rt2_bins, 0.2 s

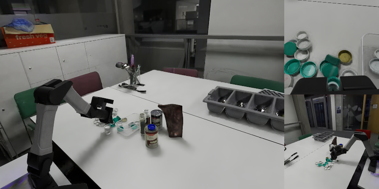R 466 153 31, 79 21 -57, 25 -97 -1, 0. Camera -49 -652 640, 65 64 -41, 68 -73 -6

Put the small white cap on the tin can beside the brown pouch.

0 128 128 128 128 128 128 255
